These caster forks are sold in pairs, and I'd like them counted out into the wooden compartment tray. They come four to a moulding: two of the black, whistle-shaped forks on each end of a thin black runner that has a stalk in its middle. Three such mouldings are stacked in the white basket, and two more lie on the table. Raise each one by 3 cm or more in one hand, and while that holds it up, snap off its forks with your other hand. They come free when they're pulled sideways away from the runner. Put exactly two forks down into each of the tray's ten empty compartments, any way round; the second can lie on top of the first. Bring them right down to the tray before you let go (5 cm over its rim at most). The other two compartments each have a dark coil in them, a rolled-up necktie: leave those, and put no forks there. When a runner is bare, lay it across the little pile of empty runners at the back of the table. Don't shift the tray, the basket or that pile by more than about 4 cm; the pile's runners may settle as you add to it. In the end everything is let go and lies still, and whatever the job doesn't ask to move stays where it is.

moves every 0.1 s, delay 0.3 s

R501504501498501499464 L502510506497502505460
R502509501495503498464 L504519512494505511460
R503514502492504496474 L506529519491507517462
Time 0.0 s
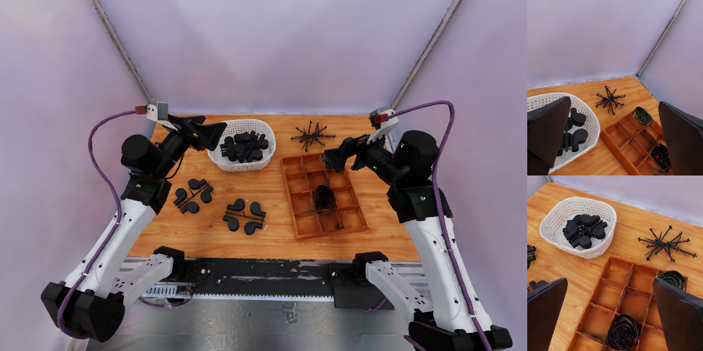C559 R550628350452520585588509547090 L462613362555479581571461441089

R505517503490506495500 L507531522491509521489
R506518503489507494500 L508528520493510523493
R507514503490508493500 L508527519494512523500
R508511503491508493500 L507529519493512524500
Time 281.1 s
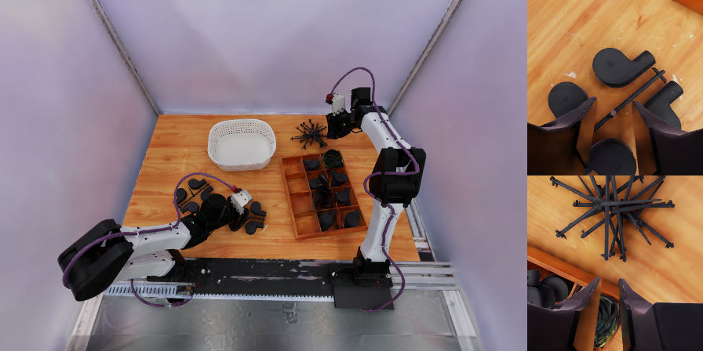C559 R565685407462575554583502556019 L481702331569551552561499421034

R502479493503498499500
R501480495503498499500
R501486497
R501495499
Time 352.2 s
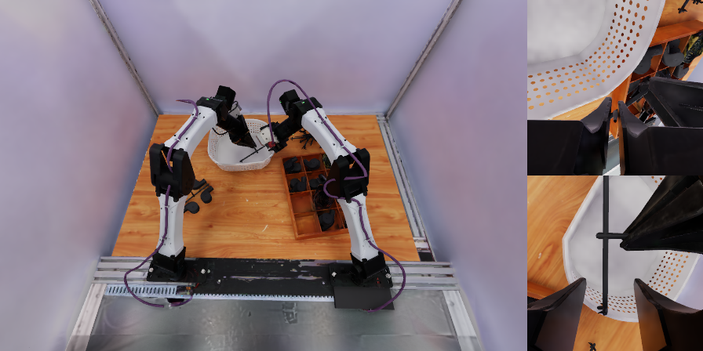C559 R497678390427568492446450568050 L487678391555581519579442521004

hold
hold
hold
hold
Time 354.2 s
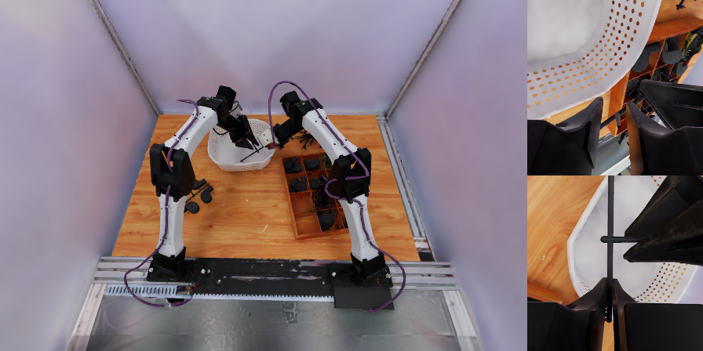C559 R497678389426567491446450567005 L488678390556581518578441520022

R500505501 L498502500
R511502495497504500495 L489496508501499502500
R522498489496507500495 L481490515502498502500
R534498495493514501495 L468490508506496507500
R538489508495519503495 L457498498509494512500
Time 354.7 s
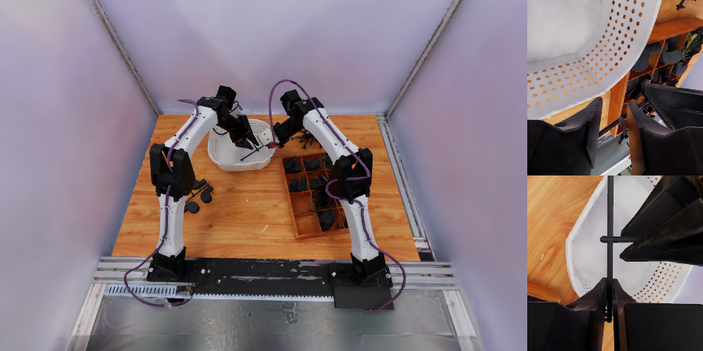C559 R497677389426567491446449567005 L488678390556581518578441520023

R525487515498516504495 L464510489505496512500
R532494522496520502495 L456509482507494517515
R546497535496526499495 L447513479508492521515
R548502534496525497495 L450519477504493520511
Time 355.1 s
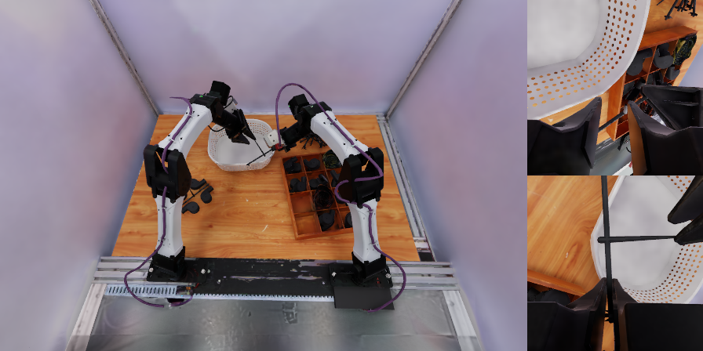C559 R503678383425565490452456576006 L484673392557578526577438518024

R559505543495530496495 L444519471504491523500
R563507547498529492495 L447522475498492522500
R564511546499528490495 L449528474493493521500
R566512548502526487494 L452529477489494520500
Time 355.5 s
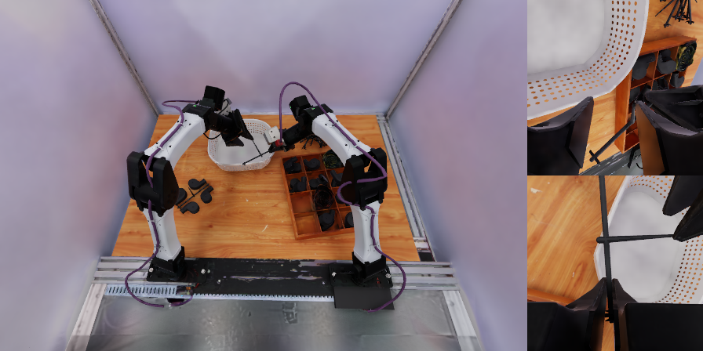C559 R501675381419557489460458582006 L480670390552575541578439512041

R562512544503523488495 L457530479487495517500
R534506523498517495495 L466520478497496514500
R504503507498508498495 L478512480501499511500
R509503509495512501495 L472509475506496512500
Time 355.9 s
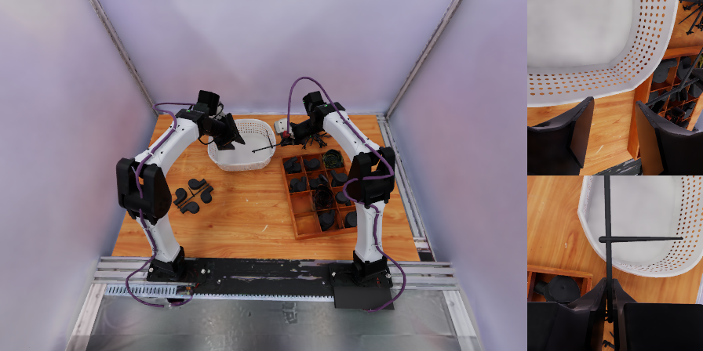C559 R517677392422562505477463590005 L471673387539581544584449518040

R522502516493517502495 L470499481513495513500
R520502514494514502495 L477499488513496510500
R527502518494517503495 L475498489515496512500
R531504521493520503495 L474499492517495513500
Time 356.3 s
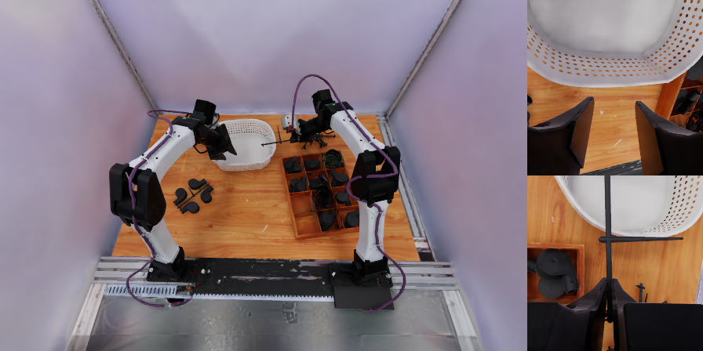C559 R523679396425565513487467593005 L463678378528586542589460522040

R524504518494516502495 L478504493513496511500
R527507520493518502495 L476502489514495512500
R529510521491520503495 L475499491517495513500
R523509519493516503495 L480502492514496511500
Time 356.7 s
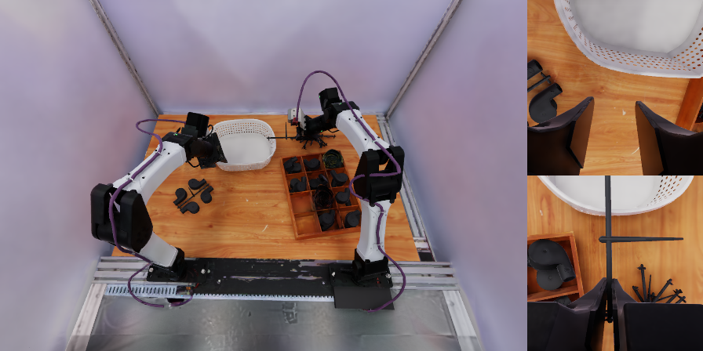C559 R530679400427565521504473596005 L454679370516584552592468524040

R527512523492518503495 L476501489515495513500
R530514527492520503495 L474499491517494514500
R523515524493516502495 L478502492514495512500
R527521525491518502495 L475501489514494513500
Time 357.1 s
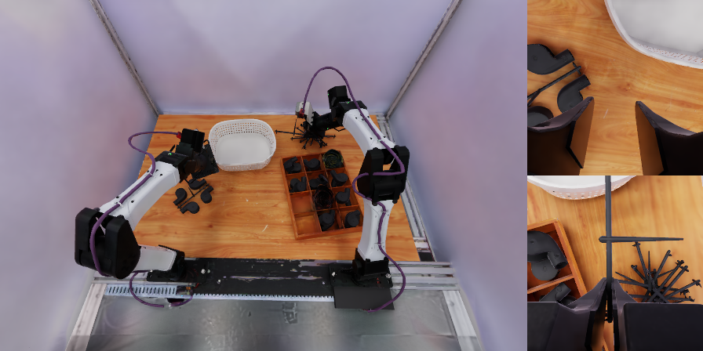C559 R538680403430566529521480596005 L447680363505579561594475525040

R530524526490520502495 L472498490516494514500
R524522522492516502495 L477502492513495512500
R528525523491518502495 L474501488513494513500
R529526523491518502495 L475498491514494513500
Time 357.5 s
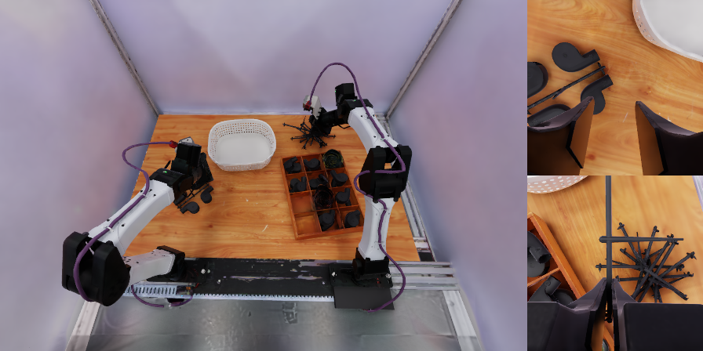C559 R545680408435567536537487592005 L440681357493572569595483527040

R525524523493516502495 L477501490512494512500
R521529518494513502495 L479500491511494511500
R516532513495509501495 L483497497510495509500
R511532512497506501495 L486499498508496508500
